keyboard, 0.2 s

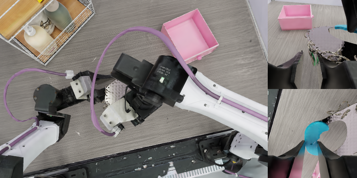R 23 590 62, -27 93 -26, -64 3 77, 28. L -67 617 137, 93 2 38, 38 -1 -93, 25. Camera 764, 0 98 18, 100 0 0

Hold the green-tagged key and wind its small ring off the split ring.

R> a1 x28
